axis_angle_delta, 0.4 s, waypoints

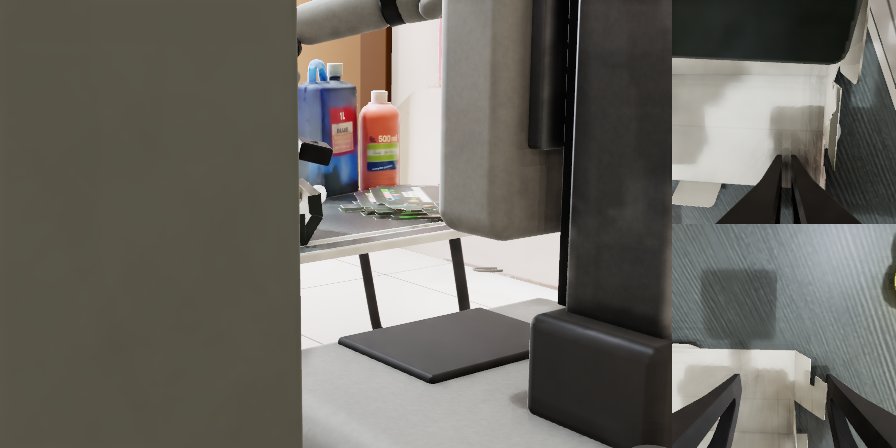R 537 -10 28, 2 16 -99, 93 -37 -4, 53. L 414 40 15, 2 -24 -97, -92 37 -11, 5. Camera -611 626 247, 81 -56 -18, -57 -82 0

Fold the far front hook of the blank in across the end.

right position: 0.2 -0.3 0.3; rotation: -0.47 -0.88 -0.01 5.0; gripper: 3.8
left position: -0.3 0.1 -0.3; rotation: -0.07 0.98 -0.19 0.5; gripper: 0.5
